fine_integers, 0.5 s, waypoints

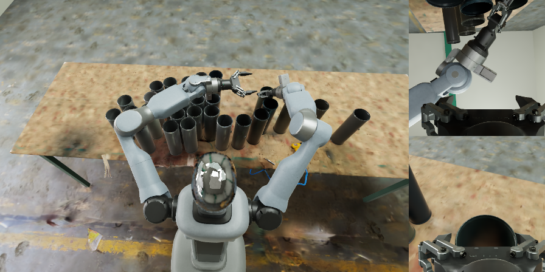R 738 -305 246, 66 25 -71, 35 -94 0, 103. L 584 -190 474, 19 -98 -4, 97 19 14, 103. Camera -198 14 1224, 53 3 -85, 4 -100 -1
73771,-30523,24611,-27431,-4876,-11220,10268,58358,-19041,47370,11679,12352,-9426,10291

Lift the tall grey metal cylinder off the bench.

67740,-32282,29703,-27567,-4886,-11036,10320,58380,-19024,47371,11666,12356,-9422,10320
